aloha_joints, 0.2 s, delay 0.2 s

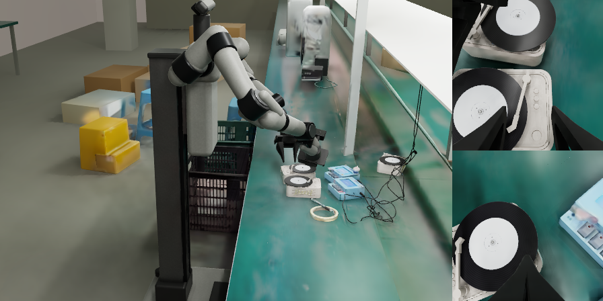R joints -41 31 -72 -89 34 23 -26, 446 48 78, 5 67 -74, 97 -22 -14, 0. L joints 2 70 -35 -135 9 24 -35, 355 81 83, 12 -65 -75, -98 -18 0, 41. Torso joints 640. Base. Camera 371 -1906 840, -12 93 -34, 99 13 0
[0.030, 1.222, -0.605, -2.350, 0.156, 0.414, -0.619, 0.46, -0.724, 0.538, -1.252, -1.550, 0.600, 0.396, -0.453, 0.00, 0.640, 0.000, 0.000, 0.000]

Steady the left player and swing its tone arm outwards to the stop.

[0.021, 1.198, -0.631, -2.323, 0.150, 0.410, -0.608, 0.47, -0.719, 0.538, -1.252, -1.550, 0.596, 0.392, -0.453, 0.00, 0.640, 0.000, 0.000, 0.000]
